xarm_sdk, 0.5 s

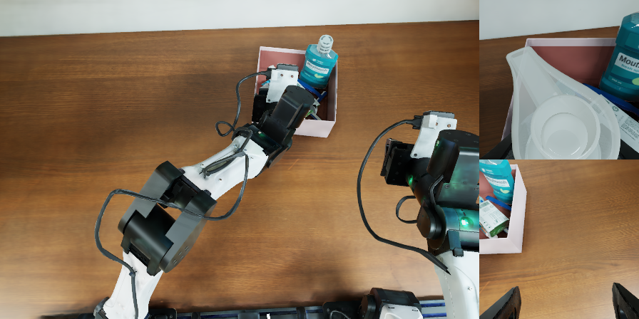R 293 -296 234, 75 -12 -66, -15 -99 0, 61. L 488 -83 129, 87 -10 -48, -12 -99 -1, 43. Camera 20 25 910, 36 -2 -93, -4 -100 0
right.set_servo_cartesian([293.4, -296.2, 234.4, 179.9, -49.1, -8.8])
right.set_gripper_position(528)
left.set_servo_cartesian([488.3, -82.7, 128.7, -179.1, -61.4, -7.6])
left.set_gripper_position(368)

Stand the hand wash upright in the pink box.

right.set_gripper_position(539)
left.set_servo_cartesian([486.8, -80.6, 127.2, -179.3, -61.6, -7.1])
left.set_gripper_position(0)
